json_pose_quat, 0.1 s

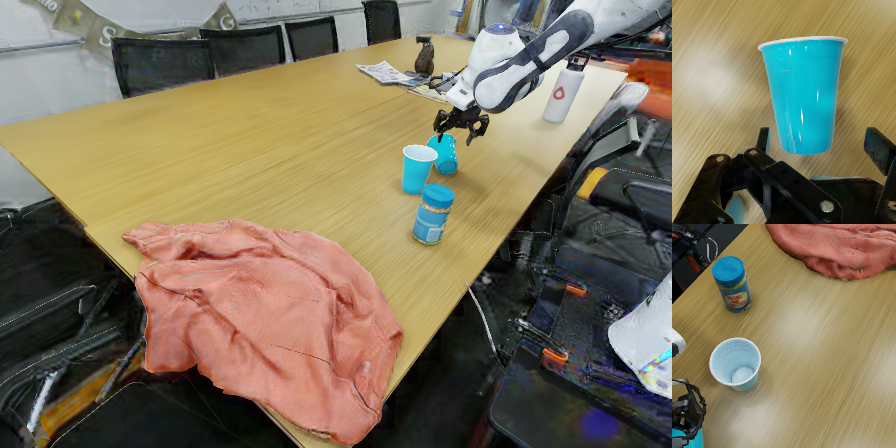R 565 -380 105, 18 -25 -95, -85 -53 -2, 83. Camera 260 678 570, 44 -66 -61, -80 -59 6
{"arm": {"position": [0.565, -0.380, 0.105], "rotation": [0.066, 0.863, -0.480, 0.140], "gripper": 0.083}}

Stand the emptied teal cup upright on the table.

{"arm": {"position": [0.565, -0.378, 0.097], "rotation": [0.060, 0.880, -0.458, 0.114]}}
